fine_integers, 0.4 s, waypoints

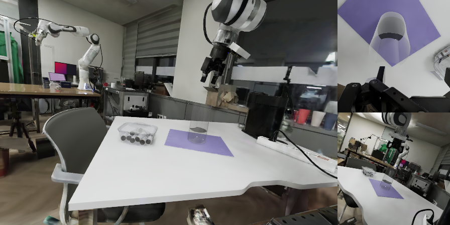R 589 34 318, 22 11 -97, -47 88 -1, 87. Camera -13 387 287, 94 -28 -20, -26 -96 12
58867,3381,31761,-7074,28102,733,8730

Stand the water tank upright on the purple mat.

58058,3012,31662,-6956,28156,562,8840
